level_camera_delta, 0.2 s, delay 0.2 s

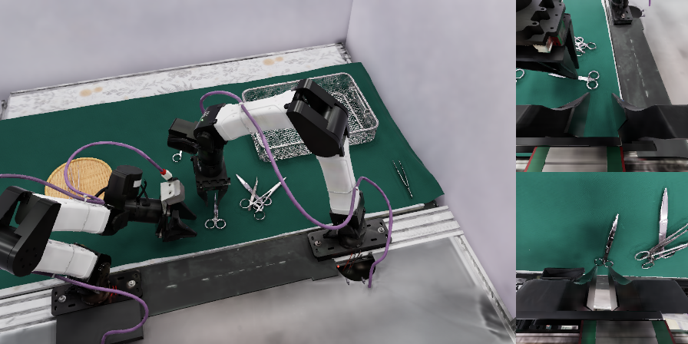R -117 953 666, -10 99 8, 98 8 19, 21. L -160 961 598, 92 37 12, 15 -4 -99, 46. Camera 1008, 0 78 62, 100 0 0

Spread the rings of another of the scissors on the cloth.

R515492489520463504501 L497498513504493501501
